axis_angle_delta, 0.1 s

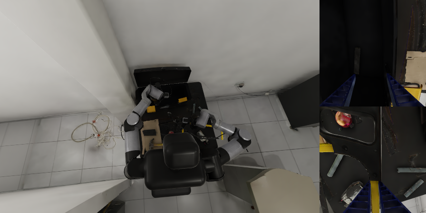R 304 -223 203, 11 15 -98, 97 -22 8, 16. L 544 56 230, 17 -12 -98, -98 -3 -17, 58. Camera 49 56 1369, 35 -1 -94, -9 -100 -2

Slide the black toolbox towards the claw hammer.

right position: 0.0 0.0 0.0; rotation: -0.46 -0.88 0.13 0.1; gripper: 0.0
left position: -1.3 -0.9 0.0; rotation: -0.07 0.99 -0.09 1.7; gripper: 6.0
